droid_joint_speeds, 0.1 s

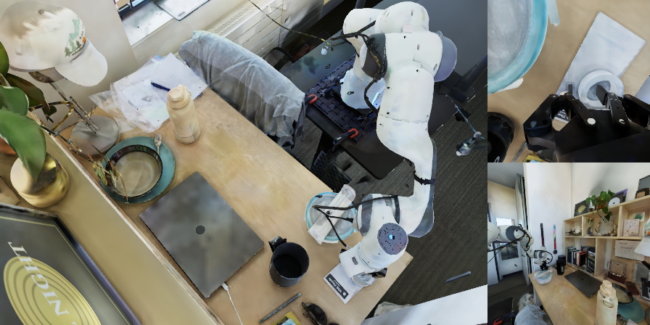R joints 38 44 2 -95 -3 139 18, 526 438 18, 0 0 -100, -39 92 0, 46. Camera 930 389 1219, -29 -34 -89, -75 67 -1

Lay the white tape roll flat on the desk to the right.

[-0.01, 0.02, 0.01, 0.01, 0.00, 0.06, 0.01, 0.50]
